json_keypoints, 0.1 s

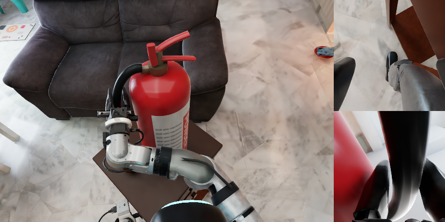R 382 147 1140, 99 9 13, -12 96 27, 25. L 187 228 557, 46 7 -89, 24 -97 5, 89. Camera -1 0 1579, 57 4 -82, -6 -99 -8
{"right": {"points": [263.9, 136.6, 1123.5, 385.0, 125.5, 1133.6, 379.7, 168.3, 1145.7]}, "left": {"points": [132.1, 219.8, 664.0, 199.9, 175.3, 560.0, 173.6, 281.4, 555.0]}}

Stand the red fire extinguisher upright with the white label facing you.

{"right": {"points": [263.1, 151.1, 1110.6, 381.5, 145.0, 1131.5, 380.0, 164.5, 1136.0]}, "left": {"points": [132.2, 219.9, 664.0, 200.0, 175.4, 560.0, 173.7, 281.5, 555.1]}}
